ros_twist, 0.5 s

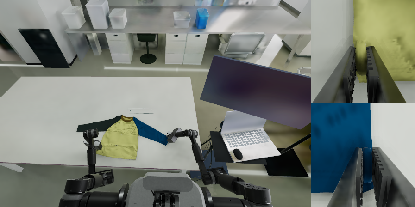R 616 -52 27, 31 47 -82, 84 -54 1, 9. L 468 600 21, 0 0 -100, -21 -98 0, 10. Camera -71 23 1336, 64 4 -77, 4 -100 -1

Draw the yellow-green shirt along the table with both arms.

right_twist: {linear: {x: -0.011, y: 0.045, z: 0.002}, angular: {x: 0.01, y: -0.02, z: -0.02}}
right_gripper: {position: 0.000}
left_twist: {linear: {x: 0.000, y: 0.048, z: 0.001}, angular: {x: 0.00, y: 0.00, z: -0.02}}
left_gripper: {position: 0.000}
